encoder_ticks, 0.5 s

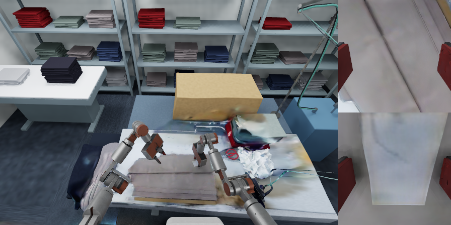R joints 159 -104 -90 -25 -5 94 85, 622 -140 27, 1 1 -100, -95 -31 -1, 63. L joints -145 -92 127 -73 -64 107 62, 546 128 224, -22 -45 -86, -90 44 0, 62. Camera -53 67 1291, 69 1 -72, 0 -100 -1
3855,868,1024,1762,1994,3118,3011,63,396,1006,3491,1212,1325,3269,2757,62

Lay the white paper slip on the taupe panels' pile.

3855,868,1024,1770,1994,3110,3012,64,397,1003,3492,1213,1324,3269,2759,62
